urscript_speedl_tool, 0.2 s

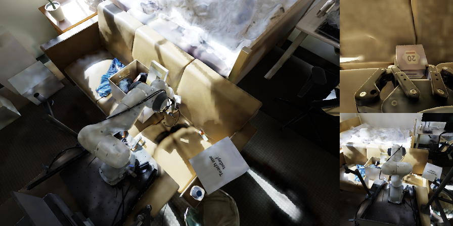R 32 1355 739, 14 98 10, -64 2 77, 51. Camera 1056, 0 89 45, 100 0 0

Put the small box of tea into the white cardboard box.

speedl(in_tool([0.028, -0.003, -0.100, -0.22, -0.01, 0.00]), a=5)
rq_move(108)
